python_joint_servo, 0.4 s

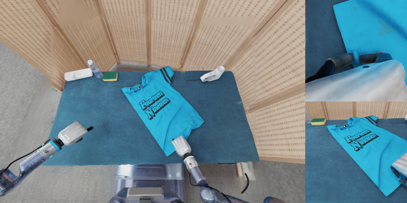R joints 4 -96 14 -108 -66 49 -91, 252 -187 16, 0 -1 -100, 93 36 0, 8, tips 15 97 116, 1 107 146, -5 80 82, -21 79 76, -36 78 70. L joints -29 -49 11 -92 108 66 13, 301 358 158, 5 -3 -100, 78 -62 6, 54, tips -9 83 135, 3 132 153, 12 75 84, 26 81 77, 40 82 66. Camera 227 -18 859, 37 0 -93, 2 -100 1
right.servo_j([0.070, -1.669, 0.241, -1.877, -1.150, 0.848, -1.592])
right.gripper.move(0.008)
right.move_thumb(0.015, 0.097, 0.116)
right.move_index(0.001, 0.107, 0.146)
right.move_middle(-0.005, 0.080, 0.082)
right.move_ring(-0.021, 0.079, 0.076)
right.move_little(-0.036, 0.078, 0.070)
left.servo_j([-0.499, -0.856, 0.186, -1.611, 1.879, 1.151, 0.227])
left.gripper.move(0.054)
left.move_thumb(-0.009, 0.083, 0.135)
left.move_index(0.003, 0.132, 0.153)
left.move_middle(0.012, 0.075, 0.084)
left.move_ring(0.026, 0.081, 0.077)
left.move_little(0.040, 0.082, 0.066)

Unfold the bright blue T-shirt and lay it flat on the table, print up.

right.servo_j([0.110, -1.806, 0.293, -1.882, -0.985, 0.965, -1.737])
right.gripper.move(0.000)
right.move_thumb(0.015, 0.097, 0.117)
left.gripper.move(0.060)
left.move_thumb(-0.009, 0.084, 0.134)
